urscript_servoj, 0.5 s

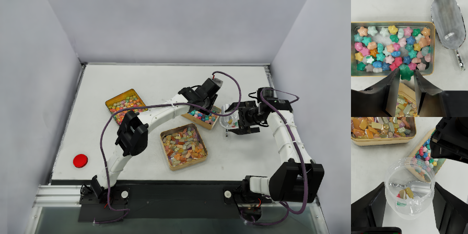R joints -4 74 64 -60 -19 78, 274 -233 173, 35 31 -88, 90 14 40, 73. L joints -53 132 123 -42 -11 -18, 366 -138 123, 53 -37 -77, -53 -85 4, 21. Camera -175 10 943, 52 -1 -86, 0 -100 1
servoj([-0.0685, 1.2878, 1.1136, -1.0434, -0.3328, 1.3609]) # right
rq_move(42) # right
servoj([-0.9198, 2.3037, 2.1505, -0.7392, -0.1963, -0.3101]) # left
rq_move(194) # left

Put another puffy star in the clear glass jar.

rq_move(162) # right
servoj([-1.1300, 1.9768, 2.0165, -0.7473, -0.3086, -0.2820]) # left
rq_move(200) # left
